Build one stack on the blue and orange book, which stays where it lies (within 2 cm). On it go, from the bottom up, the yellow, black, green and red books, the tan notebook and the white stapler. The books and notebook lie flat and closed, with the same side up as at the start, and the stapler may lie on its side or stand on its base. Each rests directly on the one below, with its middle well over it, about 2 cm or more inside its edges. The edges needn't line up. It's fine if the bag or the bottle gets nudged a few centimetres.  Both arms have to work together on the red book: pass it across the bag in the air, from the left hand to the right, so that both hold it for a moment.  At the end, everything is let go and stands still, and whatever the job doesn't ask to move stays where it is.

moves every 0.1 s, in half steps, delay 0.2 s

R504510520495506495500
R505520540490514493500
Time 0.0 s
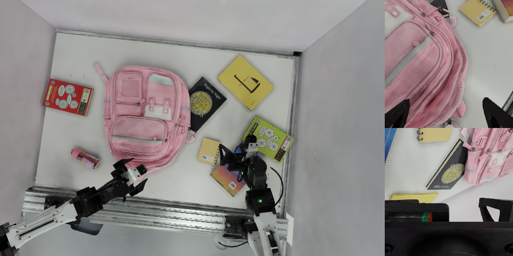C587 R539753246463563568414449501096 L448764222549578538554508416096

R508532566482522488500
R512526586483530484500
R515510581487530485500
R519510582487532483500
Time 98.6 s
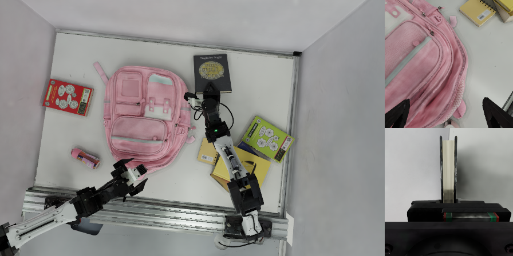C587 R521773304500551586504586449014 L448764222549578538554508416096

R557368480535544505490
R562376464539548506490
R560374456541548507490
R562376441544550508490
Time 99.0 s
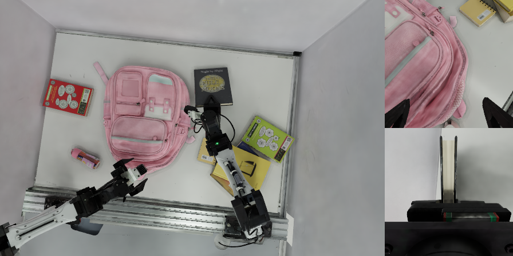C587 R523770293503556583507583444014 L448764222549578538554508416096

R560372439548550509490
R560374441550552509490
R563378443550554509490
R559380473551552511490
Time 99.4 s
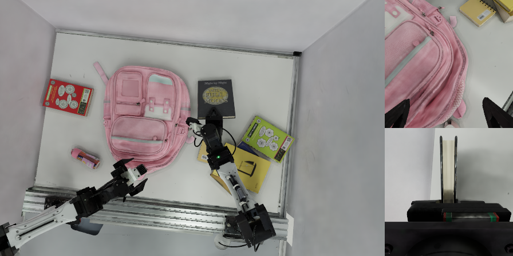C587 R526769278507557582507582443014 L448764222549578538554508416096

R560382471551552511490
R561384464551552511490
R565392444550554509490
R558396463548550509490
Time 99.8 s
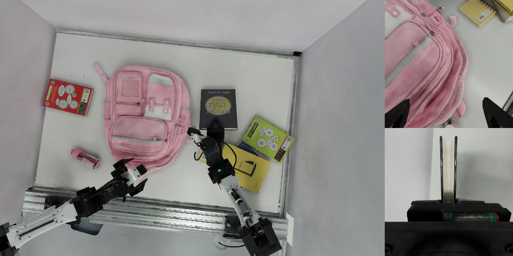C587 R528766268511555583505583444014 L448764222549578538554508416096

R560398462548552509490
R565404457546554510490
R571412436544556508490
R564414455541552507490
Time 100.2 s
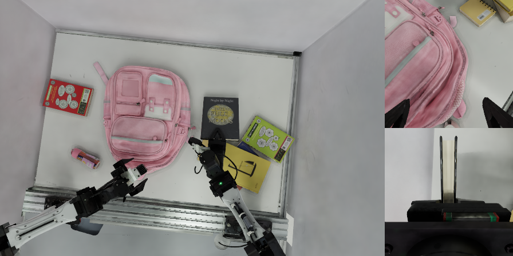C587 R529764260513552584503585447014 L448764222549578538554508416096

R564422455543554506490
R567432452543554506490
R572446430541556505490
R566442448538552504490
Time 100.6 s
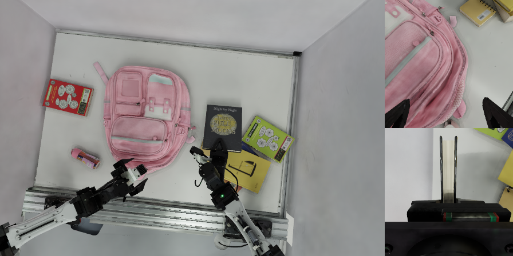C587 R531762250517550585500586449014 L448764222549578538554508416096

R567438452541554505490
R569442451543556505490
R574452431544556502490
R568450447541552499490
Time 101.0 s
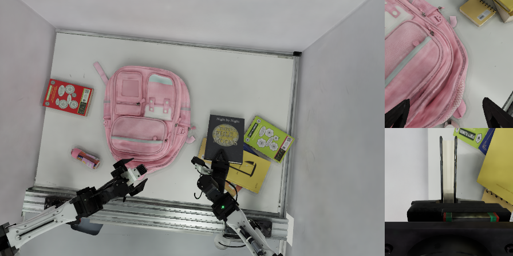C587 R533764238521551584497586449014 L448764222549578538554508416096

R569450449543552498490
R571448449545554498490
R573452436546554495490
R569448449546550495490
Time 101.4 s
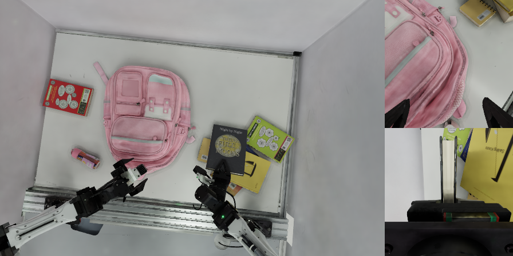C587 R535767227525552582493585448014 L448764222549578538554508416096

R571448457548548493490
R566452463545544491490
R561458460540538489490
R550460465538530487490
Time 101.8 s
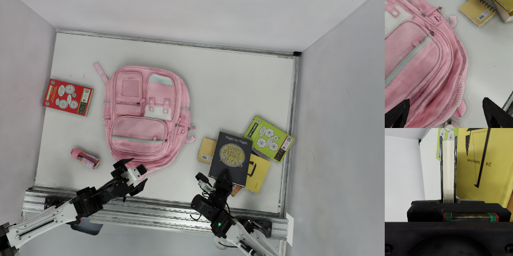C587 R538768219532550581486587452014 L448764222549578538554508416096

R545460475535524486490
R541460482533520484490
R533462491532516487490
R524464497530512487490
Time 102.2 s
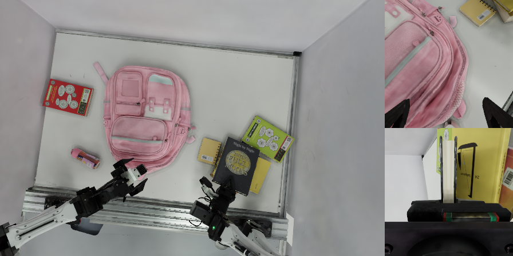C587 R542769212542546579482589458014 L448764222549578538554508416096

R518468499530508487490
R515470500528506488490
R511474501528504488490
R510470506526502490490
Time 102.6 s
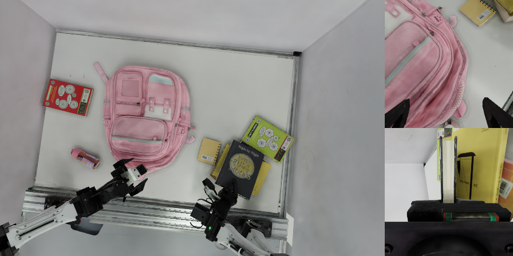C587 R544770209546544577481590460014 L448764222549578538554508416096

R509468510524502491490
R510466512524500489490
R508468512524500489490
R508466512524500489490
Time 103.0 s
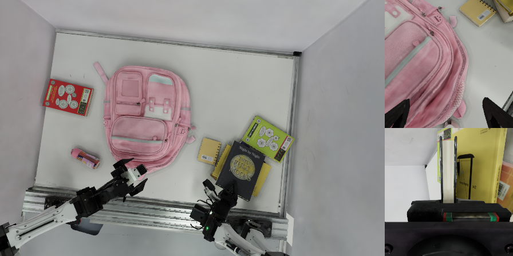C587 R545770208547543577481590462014 L448764222549578538554508416096

R508468512524500489490
R504466515524498491490
R500466516523496492490
R497464518523496493490
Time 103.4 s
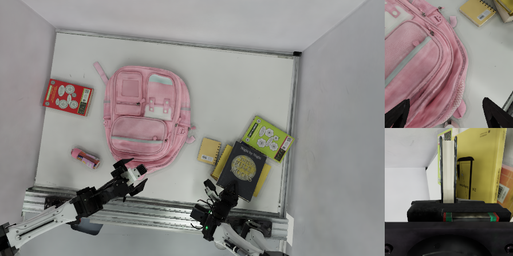C587 R546770208549542576481591462014 L448764222549578538554508416096

R497466518521494492490
R495466518521494492490
R493466519521492494490
R493466519521492494490
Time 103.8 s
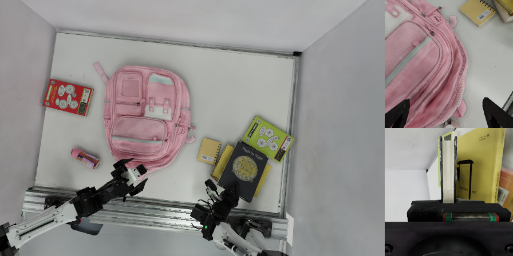C587 R547770207550542576481591463014 L448764222549578538554508416096

R485474519521492494490
R478484519519492495490
R478496517517494495490
R482504516515494496490
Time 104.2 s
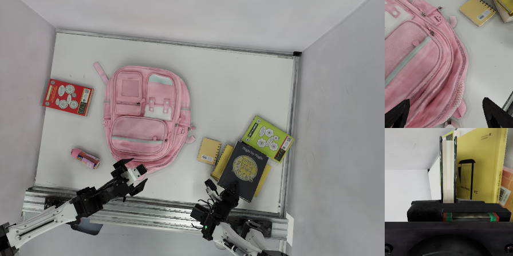C587 R547770208550539577482592465014 L448764222549578538554508416096

R483502515516496500490
R485498515517494501490
R489500511507494504514
R490504509500494508511
